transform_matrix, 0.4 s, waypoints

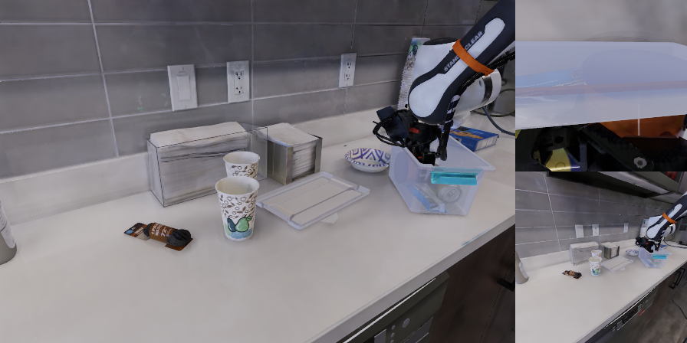R 660 -169 42, 15 -17 -97, 90 -38 21, 85. Camera 34 504 404, 86 -30 -40, -33 -94 0
matrix: 0.410 0.899 0.153 0.660 0.907 -0.385 -0.171 -0.169 -0.095 0.209 -0.973 0.042; gripper: 0.085

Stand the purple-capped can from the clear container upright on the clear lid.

matrix: 0.411 0.898 0.158 0.657 0.907 -0.384 -0.173 -0.171 -0.094 0.215 -0.972 0.058; gripper: 0.044
